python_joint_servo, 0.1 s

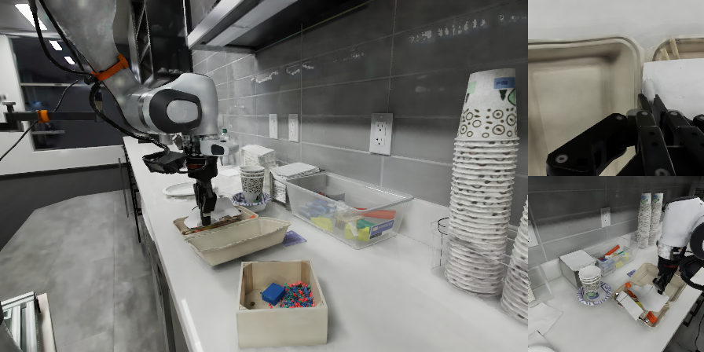R joints -12 -2 21 -147 2 145 21, 439 65 73, -2 1 -100, 25 97 1, 8. Camera 124 -522 341, 64 73 -24, 75 -67 -3
arm.servo_j([-0.218, -0.031, 0.359, -2.566, 0.032, 2.528, 0.366])
arm.gripper.move(0.008)

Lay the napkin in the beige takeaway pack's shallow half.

arm.servo_j([-0.226, -0.002, 0.353, -2.572, -0.013, 2.572, 0.372])
arm.gripper.move(0.000)
